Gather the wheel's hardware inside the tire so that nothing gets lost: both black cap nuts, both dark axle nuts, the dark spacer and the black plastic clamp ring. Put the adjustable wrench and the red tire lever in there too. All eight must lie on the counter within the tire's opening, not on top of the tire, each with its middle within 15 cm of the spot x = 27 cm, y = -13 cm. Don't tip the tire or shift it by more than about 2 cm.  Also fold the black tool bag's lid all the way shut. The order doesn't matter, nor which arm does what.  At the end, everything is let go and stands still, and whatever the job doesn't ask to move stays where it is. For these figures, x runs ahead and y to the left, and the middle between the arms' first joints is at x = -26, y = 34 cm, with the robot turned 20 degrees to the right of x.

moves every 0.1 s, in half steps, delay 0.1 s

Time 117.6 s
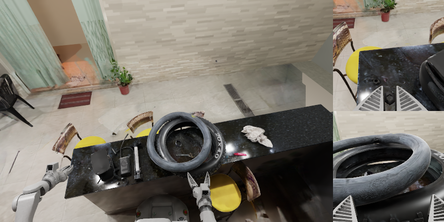C549 R547784358500536593600501500119e526742195 L330781371499569572600499502016e358716231

L553492509510516501490
L561492511512518500490
L570490513514520500490
L568490514510518501490
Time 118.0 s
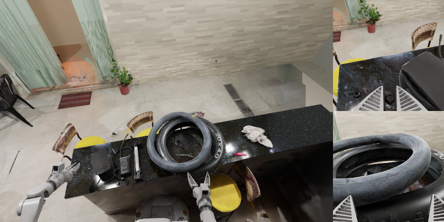C549 R547784358500536593600501500119e526742195 L344778374510562578599499488016e359718227

L569492515507516500490
L567492516507516500490
L568492518504514500490
L569492520503512501490
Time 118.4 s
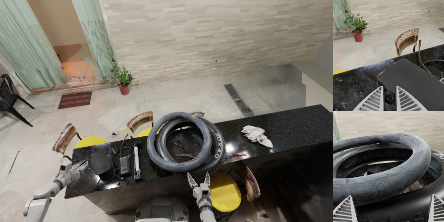C549 R547784358500536593600501500119e526742195 L356777376517559579598500479016e360719227

L571494521502512499490
L569496520500512500490
L571494521500512500490
L571496521500510500490
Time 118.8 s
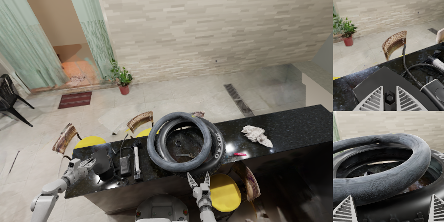C549 R547784358500536593600501500119e526742195 L372776381524558578596499471016e358720231

L569498523502510499490
L572498523502512499490
L568494525503512501490
L569492527503512501490
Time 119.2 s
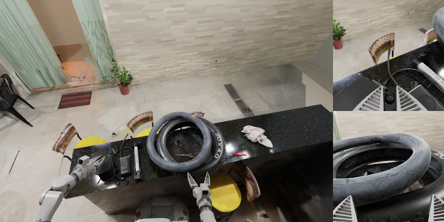C549 R547784358500536593600501500119e526742195 L386776385531557576593499464016e357719237

L572494528502512499490
L569494527502512499490
L569492527503512501490
L569492527503512501490
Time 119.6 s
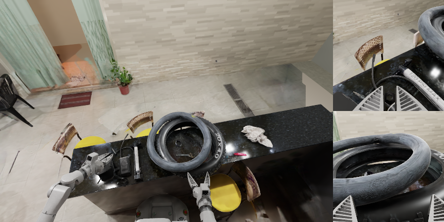C549 R547784358500536593600501500119e526742195 L400776390537556574590498456016e355718244

L569492527503512501490
L568492528503510501490
L568492528503510501490e494494551
L568492528503512501490e497494552
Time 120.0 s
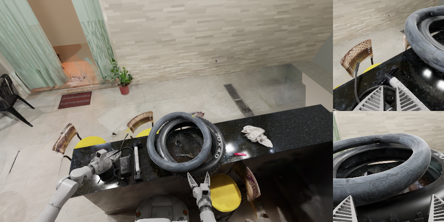C549 R547784358500536593600501500119e526742195 L414777394543556571586498450016e354715254

L567484531503512501490
L566484534503512501490
L564488530504512502490
L564488530504510502490e503478557
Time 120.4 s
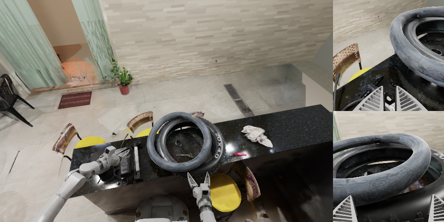C549 R547784358500536593600501500119e526742195 L428777399549556567582497443016e354710265

L567490531503510501490e506470562
L565468539507512500490
L560466542510512501490
L560460545511510502490e501542554
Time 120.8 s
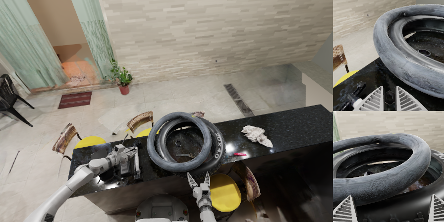C549 R547784358500536593600501500119e526742195 L439781401553557563578496438016e355709276

L570446550513512501490e503588553
L581450548512512500490e513600561
L582462540508512497490
L574480531503510498490
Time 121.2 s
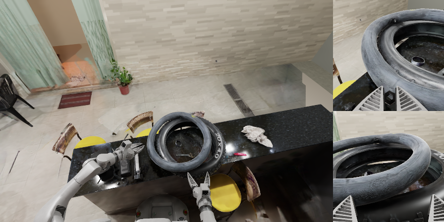C549 R547784358500536593600501500119e526742195 L455776408558554561573499431016e357722288

L570486529503510498490
L570490529504512500490
L570496524503512501490
L569496523502510499490e536536553
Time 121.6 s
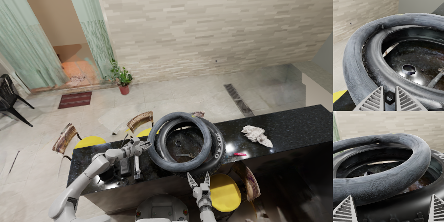C549 R547784358500536593600501500119e526742195 L469776413563553557567500426016e363730299

L571502519502512499490e537534550
L573510515502512499490
L571512514496504505490
L568514514490496511490
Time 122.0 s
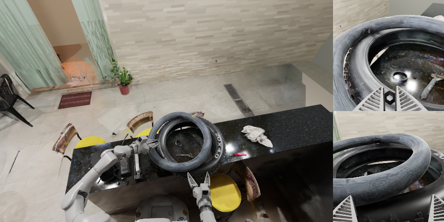C549 R547784358500536593600501500119e526742195 L481779415565554553564499423016e371735308

L570514510489496512490
L573520503485494514490
L571526500483492518490
L575526495483492518490
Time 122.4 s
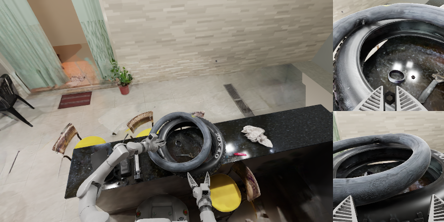C549 R547784358500536593600501500119e526742195 L493784417556566551568499427016e385738322

L574528493485494514490e595490563
L575532490485494514490e589478555
L560528502486492516490
L563532498486492516490
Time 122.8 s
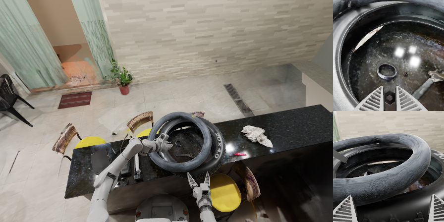C549 R547784358500536593600501500119e526742195 L507792416543577546574499432016e407736334

L563544495484492515490
L560544497485492514490
L552548503492496510490e564450526
L546552506496500505490e539452520
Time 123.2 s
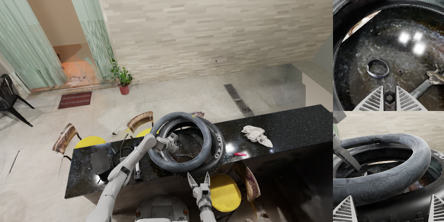C549 R547784358500536593600501500119e526742195 L518803414535585540576500435016e420732339

L528542525
L516524521
L513524513
L509528513e516478506
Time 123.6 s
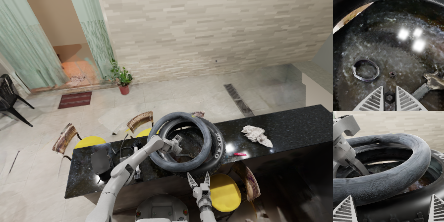C549 R547784358500536593600501500119e526742195 L523811417534585540576500435016e426727341

L509528513e516476506
L505516518
L501514513
L503514508
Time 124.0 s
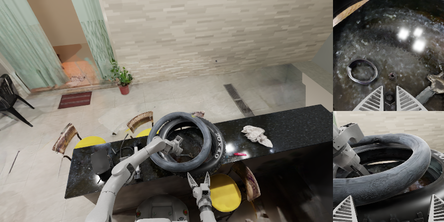C549 R547784358500536593600501500119e526742195 L524815419534585540577499436016e428725341

L503510508
L503510508
L503510508e511486502
L502510506e511486502
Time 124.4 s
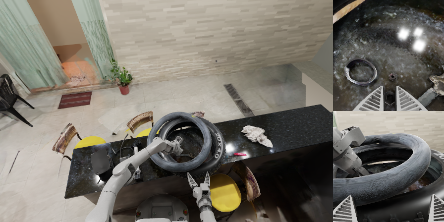C549 R547784358500536593600501500119e526742195 L525818420534585541577500436016e430724341

L501502509
L499502506498500501514
L499502503498500501510
L498502501500500500509
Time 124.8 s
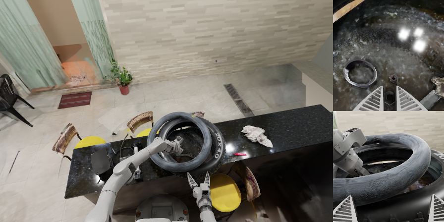C549 R547784358500536593600501500119e526742195 L525818421534585540577499436024e430723342

hold
hold
hold
hold
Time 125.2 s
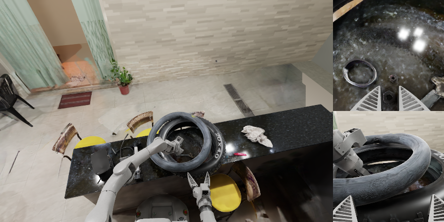C549 R547784358500536593600501500119e526742195 L524818421534585541577500436024e429723342

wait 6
L496480493
L490458488
L478436473
L469422465
L452414457503502498500
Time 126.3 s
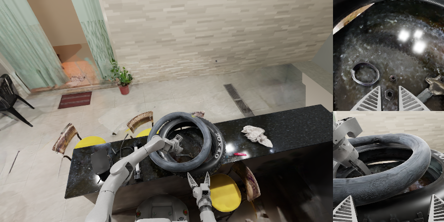C549 R547784358500536593600501500119e526742195 L522805417535584541577499436024e421724341

L438414452510502494500
L421428446515504490500e364520465
L412440444517504487500e349510449
L413448463519500485500
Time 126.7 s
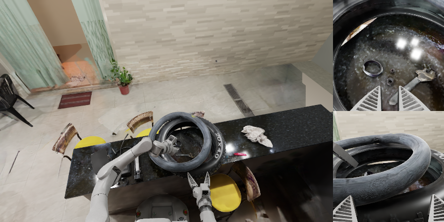C549 R547784358500536593600501500119e526742195 L507786407544575549575499434024e398728334

L423464468516500488500
L435476465514502489500e402502432
L457490477507500493500e438490459
L452490483507498496508
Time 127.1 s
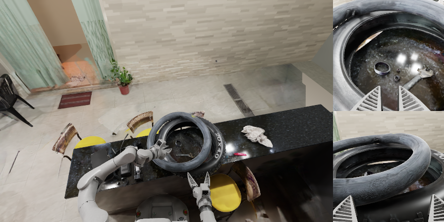C549 R547784358500536593600501500119e526742195 L497781402549568555575500434024e380728323

L443482482509500492508
L432482479511500491505
L425494479503494498500
L422498481498490501500
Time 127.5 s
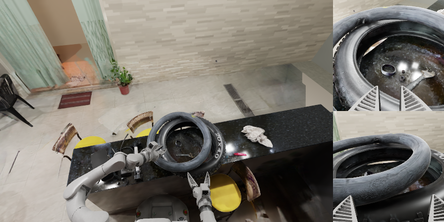C549 R547784358500536593600501500119e526742195 L484776399551562560576500435031e367724310

L425494483498490501500
L425498483496492500500
L424502485496492500500
L423502490497490502500e471476440
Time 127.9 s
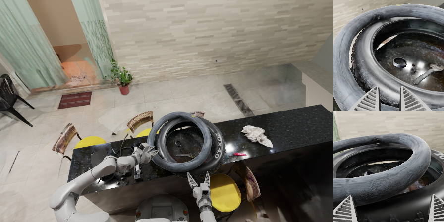C549 R547784358500536593600501500119e526742195 L469773398547562563580500440031e360718299

L426508488497492502500e476478440
L427522482494494502500
L425520486494492502500
L420514494495490503500
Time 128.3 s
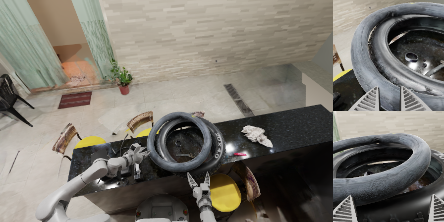C549 R547784358500536593600501500119e526742195 L457774396544563564583499444031e356711288

L422512493497490502500e492452443
L422512493496490500500e497470443
L423542480489490502500
L423552476487490501500
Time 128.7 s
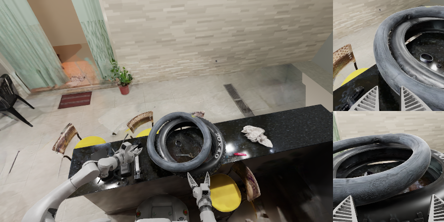C549 R547784358500536593600501500119e526742195 L440769398539562568587501450031e354708276

L427554475487492501500e491582460
L426550476488490500500e494602464
L429520488493490497500
L430516490494492499500
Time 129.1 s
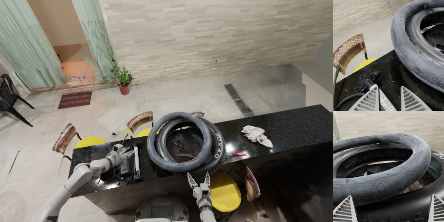C549 R547784358500536593600501500119e526742195 L425774396534565568589500455031e354717268

L429520488494492499500
L427518490494490499500e502528470
L428518491494490499500
L428516491496492500500
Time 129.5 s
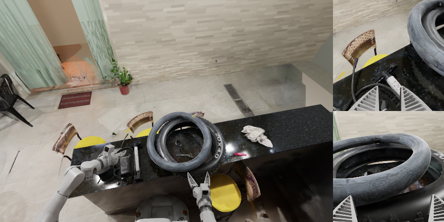C549 R547784358500536593600501500119e526742195 L412775396530566569592499460031e354722263

L426514492496492500500
L428516491496490500500e499490477
L426514492496490500500e498482478
L428516491494492502500
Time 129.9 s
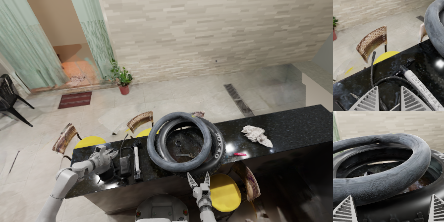C549 R547784358500536593600501500119e526742195 L395776395525567570594500466031e354722258

L427512494496490500500
L427512494496490500500
L426512492496490500500
L425510493496490500500e499480487
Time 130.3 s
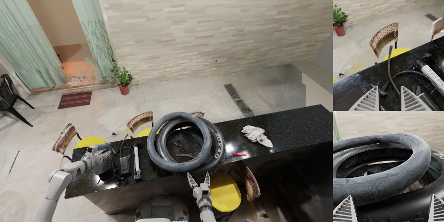C549 R547784358500536593600501500119e526742195 L383776395521568570596500472031e354720255

L426512492497492499500e499478487
L426516492497494499500
L429516493496492500500
L427512494497492499500
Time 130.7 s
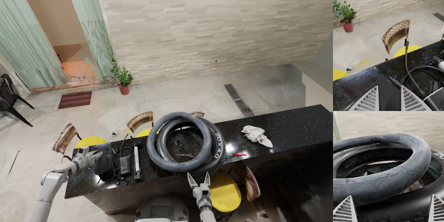C549 R547784358500536593600501500119e526742195 L366778394516570570597500478031e354717253

L426510492497492499500
L426512492497490499500
L428514491498490501500
L429516488498490501500
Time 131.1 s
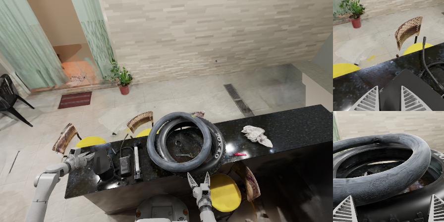C549 R547784358500536593600501500119e526742195 L352780392512571570599500484031e354716252

L429520486497490499500
L430524483494486499500
L431526480493480500500
L432528479491478501500
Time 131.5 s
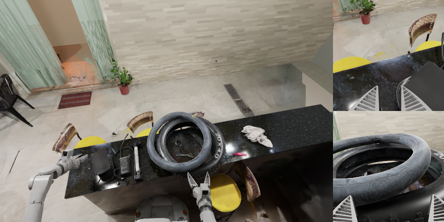C549 R547784358500536593600501500119e526742195 L339784390505573568600500492031e354716252

L442534475489478498500
L444540472489478498500
L447540472490480499500
L453546478490480499500
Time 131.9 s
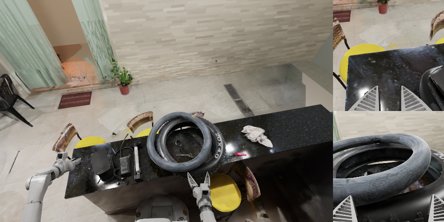C549 R547784358500536593600501500119e526742195 L327791385495577563600500507031e353716254

L455554481489480498500e498494520
L459548488492482498500e500490522
L471528495496488500500
L485526502
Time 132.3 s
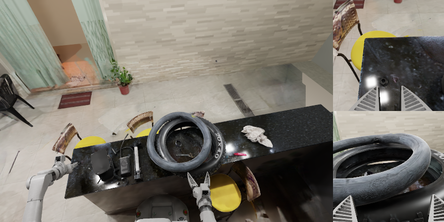C549 R547784358500536593600501500119e526742195 L319801382489581557598501519031e353716257

L492528510
L492528510
L492520510
L491516508
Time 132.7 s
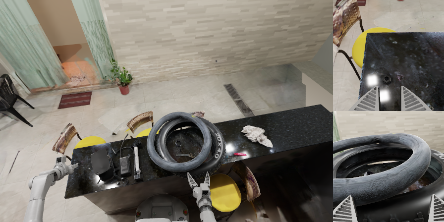C549 R547784358500536593600501500119e526742195 L318807383489581557598500519031e353716259

L493512507
L494510506
L496510505e500516504
L496510505e502520503
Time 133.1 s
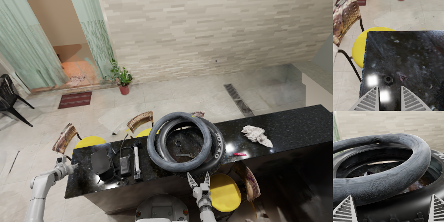C549 R547784358500536593600501500119e526742195 L316809384488581557598501519031e353717260

L500510504
L499510503
L497508499
L498502501
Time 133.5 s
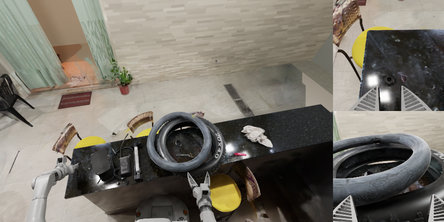C549 R547784358500536593600501500119e526742195 L316811384489581557598500519031e354719261

hold
hold
L496516517493500497500
L494532535488500496500
L482500554492498498500e504484588
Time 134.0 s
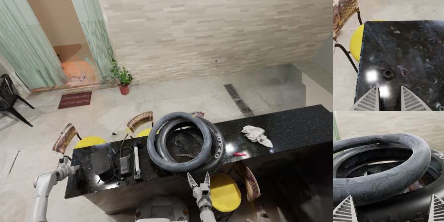C549 R547784358500536593600501500119e526742195 L317818385491585551598500518031e354717266

L480470565496498500500e506500579
L500500500500500500500
L500500500500500500500
L502504492
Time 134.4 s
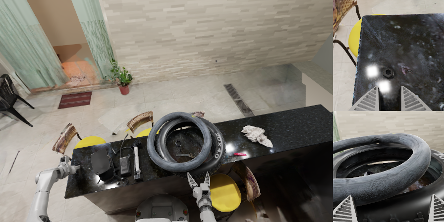C549 R547784358500536593600501500119e526742195 L317820383491587549598501517031e354715270

L502490499
L505504492e500504496
L506508494
L503504498
